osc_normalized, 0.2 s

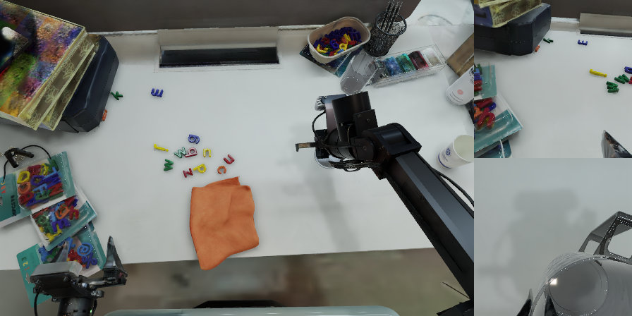R 440 -212 116, 45 3 -89, 4 -100 -1, 9. L 241 306 117, 98 3 -20, 3 -100 3, 88. Camera 158 11 755, 37 -3 -93, -6 -100 0

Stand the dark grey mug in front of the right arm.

[-0.042, 0.112, -0.020, -0.002, 0.008, 0.055, 1.00, 0.000, 0.000, 0.000, 0.000, 0.000, 0.000, -1.00]
